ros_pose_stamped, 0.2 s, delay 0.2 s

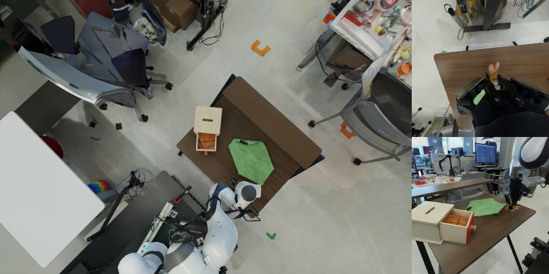R 566 -41 65, -1 0 -100, 2 100 0, 25. Camera 511 167 1517, 8 9 -99, 73 -68 0
pose: {position: {x: 0.5659, y: -0.0406, z: 0.0653}, orientation: {x: -0.012, y: -1.000, z: 0.002, w: 0.007}}
gripper: {position: 0.0247}

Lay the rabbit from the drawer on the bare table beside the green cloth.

pose: {position: {x: 0.5697, y: -0.0412, z: 0.0324}, orientation: {x: 0.002, y: -1.000, z: 0.003, w: 0.001}}
gripper: {position: 0.0000}
